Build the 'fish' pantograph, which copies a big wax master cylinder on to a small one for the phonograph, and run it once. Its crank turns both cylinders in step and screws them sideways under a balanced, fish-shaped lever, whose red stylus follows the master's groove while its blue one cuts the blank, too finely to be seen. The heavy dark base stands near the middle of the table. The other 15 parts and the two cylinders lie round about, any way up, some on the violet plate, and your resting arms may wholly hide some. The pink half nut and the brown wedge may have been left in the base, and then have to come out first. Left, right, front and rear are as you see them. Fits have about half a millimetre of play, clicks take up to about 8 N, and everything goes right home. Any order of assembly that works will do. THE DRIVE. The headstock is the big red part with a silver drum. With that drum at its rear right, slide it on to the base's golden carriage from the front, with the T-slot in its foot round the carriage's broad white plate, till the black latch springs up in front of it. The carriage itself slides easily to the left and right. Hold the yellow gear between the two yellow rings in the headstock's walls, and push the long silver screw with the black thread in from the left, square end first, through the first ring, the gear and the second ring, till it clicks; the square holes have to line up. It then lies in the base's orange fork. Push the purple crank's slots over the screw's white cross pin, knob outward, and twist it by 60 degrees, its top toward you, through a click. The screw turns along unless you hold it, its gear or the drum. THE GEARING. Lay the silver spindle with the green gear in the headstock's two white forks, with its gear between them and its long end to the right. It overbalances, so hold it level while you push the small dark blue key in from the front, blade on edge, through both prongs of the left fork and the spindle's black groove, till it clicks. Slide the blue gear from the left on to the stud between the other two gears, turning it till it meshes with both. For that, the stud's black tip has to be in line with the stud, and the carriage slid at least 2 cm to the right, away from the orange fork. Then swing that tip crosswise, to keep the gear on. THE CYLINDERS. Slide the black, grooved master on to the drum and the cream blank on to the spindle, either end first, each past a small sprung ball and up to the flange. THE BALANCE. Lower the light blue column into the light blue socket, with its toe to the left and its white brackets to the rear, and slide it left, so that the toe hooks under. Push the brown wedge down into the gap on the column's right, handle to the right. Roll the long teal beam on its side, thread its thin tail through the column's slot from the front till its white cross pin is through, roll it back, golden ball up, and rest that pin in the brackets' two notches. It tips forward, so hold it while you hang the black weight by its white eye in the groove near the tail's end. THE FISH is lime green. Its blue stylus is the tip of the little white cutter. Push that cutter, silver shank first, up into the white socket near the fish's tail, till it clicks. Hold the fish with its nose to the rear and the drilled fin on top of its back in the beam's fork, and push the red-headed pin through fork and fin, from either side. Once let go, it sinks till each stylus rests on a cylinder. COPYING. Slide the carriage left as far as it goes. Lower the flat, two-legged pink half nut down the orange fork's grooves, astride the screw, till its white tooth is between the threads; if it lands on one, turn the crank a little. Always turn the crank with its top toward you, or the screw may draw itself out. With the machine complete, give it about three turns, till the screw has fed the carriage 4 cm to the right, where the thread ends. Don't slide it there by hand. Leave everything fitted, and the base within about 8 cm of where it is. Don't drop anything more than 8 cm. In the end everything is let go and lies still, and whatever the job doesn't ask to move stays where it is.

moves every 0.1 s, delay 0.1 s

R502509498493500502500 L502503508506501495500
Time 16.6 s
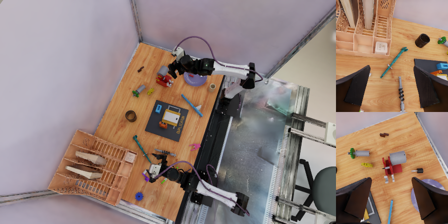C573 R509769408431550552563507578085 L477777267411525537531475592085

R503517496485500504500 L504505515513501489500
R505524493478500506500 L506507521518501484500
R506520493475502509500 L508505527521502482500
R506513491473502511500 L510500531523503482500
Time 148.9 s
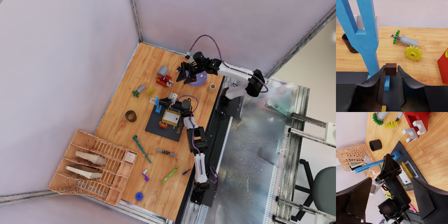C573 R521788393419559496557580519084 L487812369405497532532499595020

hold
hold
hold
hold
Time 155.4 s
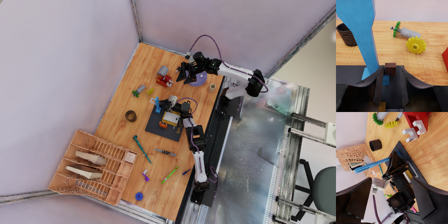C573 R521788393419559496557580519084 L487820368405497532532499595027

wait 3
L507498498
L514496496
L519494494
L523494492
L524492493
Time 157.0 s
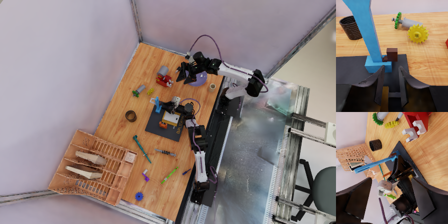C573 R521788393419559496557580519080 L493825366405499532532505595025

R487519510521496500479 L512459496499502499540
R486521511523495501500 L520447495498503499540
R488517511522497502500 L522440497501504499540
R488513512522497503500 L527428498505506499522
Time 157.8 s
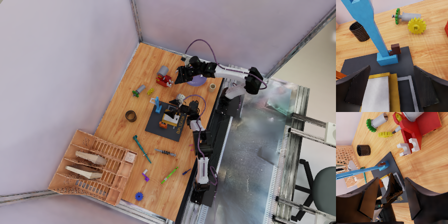C573 R517796396419558507555571545055 L501817360407510536537525589084

R491510508516498501500 L519432490511507496500
R490509509518498502500 L514431483512507494500
R489510510520498502500 L510432474511508492500
R489511510521498502500 L496433477516506489500
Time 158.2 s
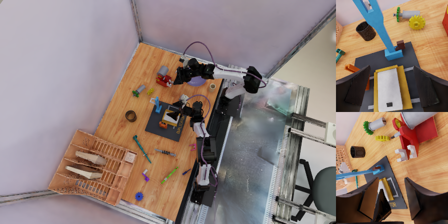C573 R515800397419557511553564555055 L506809354410516540543530585084

R489508511521499502500 L482439480521505487500
R489507512522499502500 L470450482523503486500
R491503511518500502500 L473462487520502489500
R491503511518500502500 L477463488522502489500
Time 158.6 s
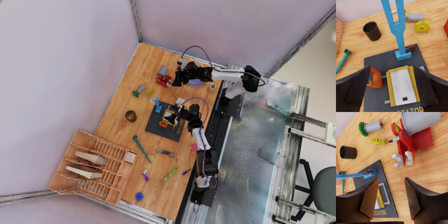C573 R512803398419555518551554566055 L500800345412524542547520586084

R491504510519500502500 L479460488525502488500
R491505510521499502500 L476455484528502487500
R491506509522499502500 L471449478531499487500
R491504511524500502500 L472448476532499487500
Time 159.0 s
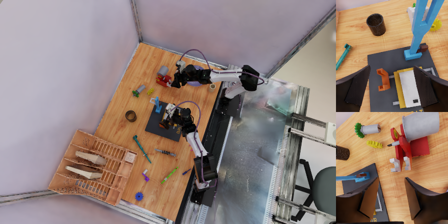C573 R511806399418552524550544575055 L492800337415533542547508588084

R492501511522501502500 L481452481530500488500
R492500511523501502500 L485454479530500488500
R493499511524501502500 L487455477531500487500
R495499510522502502500 L490457481529500490500
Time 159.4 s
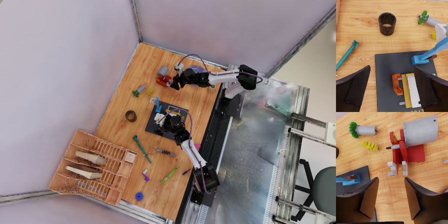C573 R509808400418548531548529583055 L483797327419540542541488590084

R496499509521502502500 L491454478530499490500
R497497510521503502500 L494454478531499489500
R497495510517503503500 L498456484528500492500
R498495509516503502500 L498455479529498491500
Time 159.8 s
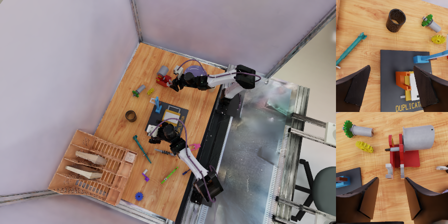C573 R508810400418543537547514587055 L479796315423547543532469590084

R498494508516503502500 L500455477530498491500
R499495506513503502500 L503458485527499494500
R500496505509503502500 L503457481528497494500
R500496506506503502500 L506456481529498493500
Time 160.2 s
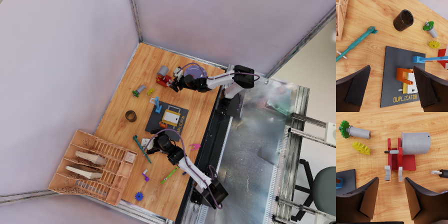C573 R508810401418538542546503588055 L478794305427552544519453586084

R500495506504503502500 L509458477530497491500
R500497505503502502500 L508456475530496492500
R500498504503502502500 L510457486527498495500
R501498503502502502500 L511460492525499497500
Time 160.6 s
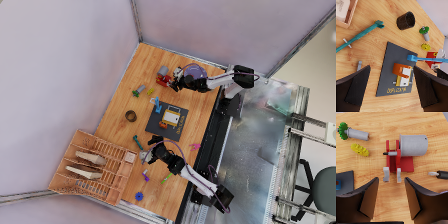C573 R507809402418536544547501588055 L479791294431555547503437578084

R501499502 L510463496522500499500
L508464497520500501500
L506462498518500504500
L503462502516501506500
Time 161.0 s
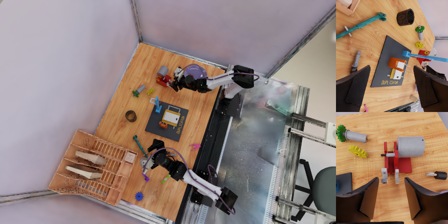C573 R508809403418534546549500587055 L482791290435557550492429570084

L502462502515501507500
L501463502515501507500
L502463500515500507500
L502463499515500508500
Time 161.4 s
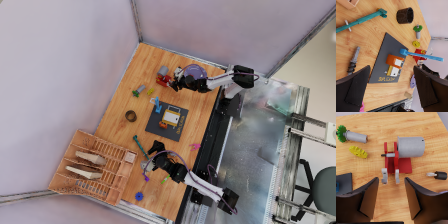C573 R508809403418534546549501587055 L484790288437558552487426566084

L501463502514501509500
L499463504512501510500
L498464506511502511500
L498465507510502512500
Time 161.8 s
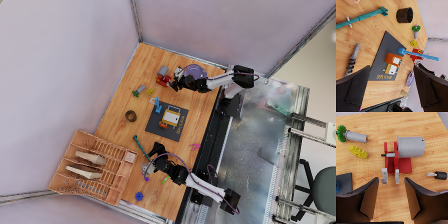C573 R508809403418534546549500587055 L485790286438557553483424563084

L497464507510502512500
L496464506510502513500
L495466506509502512500
L493472506507501511500
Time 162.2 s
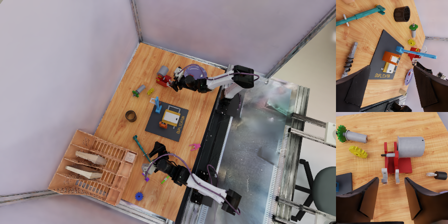C573 R508809403418534546549500587055 L486787286437554556485421560084

L493481505505501508500
L493487504503500506500
L495491503502500504500
L496494502501500503500
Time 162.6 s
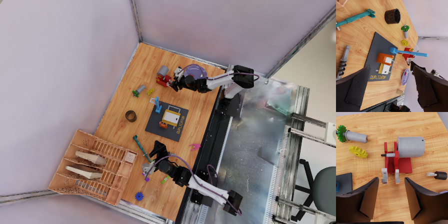C573 R508809403418534546549500587055 L485782287434548559491418556084

L498497501
hold
hold
hold
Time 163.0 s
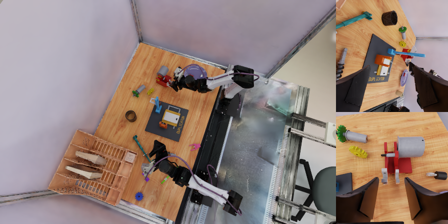C573 R508809403418534546549500587055 L484781288433545559493417555084

hold
R494508503500499499500
R490513507501499500500
R486517509
R485515509
R486507510501499504500
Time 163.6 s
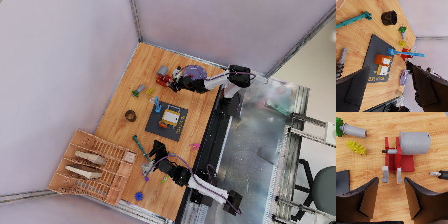C573 R506814402418537544547499588055 L484781288433545559493417555084

R487501511501500505500
R488498510501500505500
R489499510501501504500
R489499510501501504500
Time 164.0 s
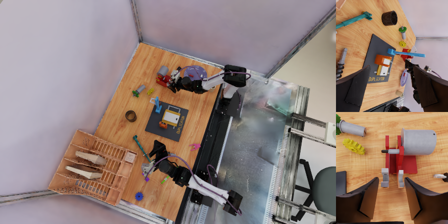C573 R504818403418537543546499589055 L484781288433545559493417555084

R488499510501501504500
R488498510501501505500
R489495510501501505500
R490491509501501505500
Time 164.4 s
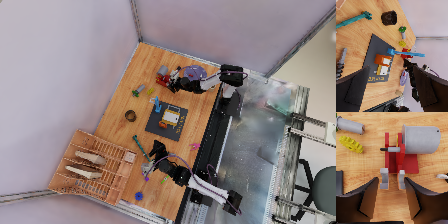C573 R503821404418538543546499589055 L484781288433545559493417555084

R491490509501501505500
R491490508501501505500
R491490508501501505500
R492491509501501504500
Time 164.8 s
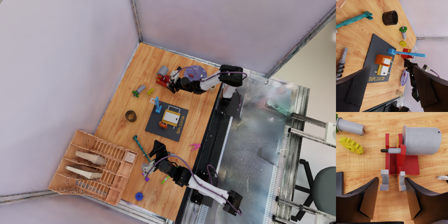C573 R503821404418537543546499589055 L484781288434546559492417556084

R493492508501501503500
R493492505501501503500
R494493501
R497496500
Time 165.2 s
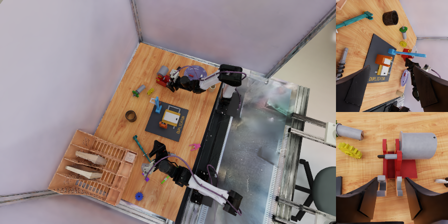C573 R501819406417534545547500588055 L484781288434546559492417556084

hold
hold
hold
R500501499500500500460
